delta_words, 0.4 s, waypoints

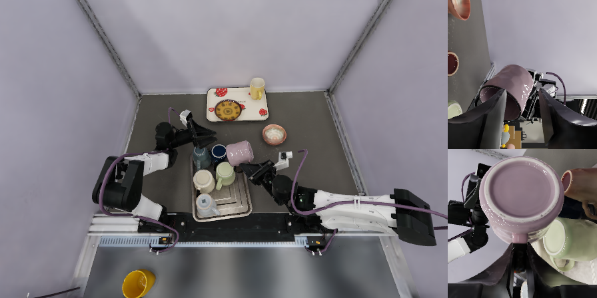R 55 661 294, -49 15 86, 38 92 6, 13. L -66 636 415, 93 0 36, 0 -100 0, 41. Camera 852, -3 88 48, 100 4 0

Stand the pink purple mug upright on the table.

R up 37 away 15 tipnear 2 cw 4 tipleft 13 close 13 L down 5 near 20 tipnear 1 close 1
